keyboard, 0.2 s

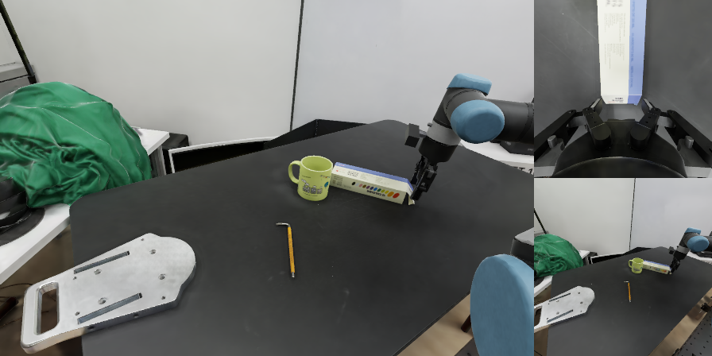R 423 438 651, -9 100 3, 40 1 92, 77. Camera 475, 2 54 84, 100 -4 0

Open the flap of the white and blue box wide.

> a1 f2 w1 i3 j6 x1
